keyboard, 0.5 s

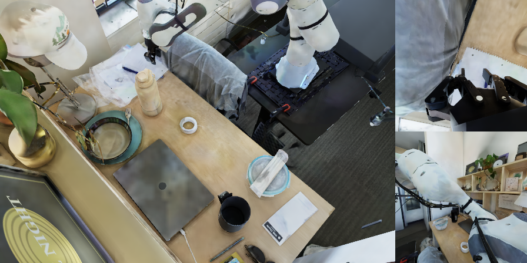R -208 1118 948, -2 100 0, -42 -1 -91, 44. Camera 1219, -1 89 45, 100 1 0

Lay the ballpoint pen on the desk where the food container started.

> a60 f3 s1
